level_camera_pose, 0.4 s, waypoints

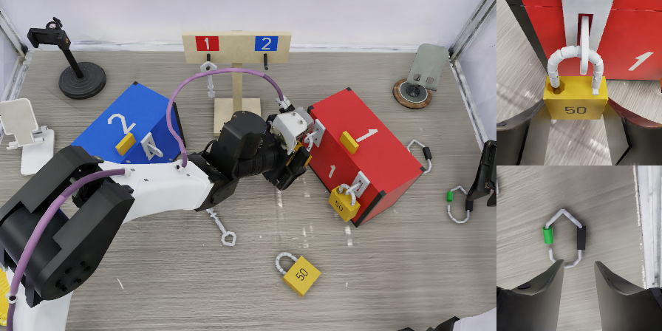R 480 663 301, 7 97 24, 95 1 -31, 32. L 106 654 379, 78 41 47, 53 -2 -85, 54. Camera 720, 2 88 48, 100 -2 0
R620666325507597524595501469032 L527663345578541547553498415054

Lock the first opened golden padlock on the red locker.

L529656346580535548552499415013
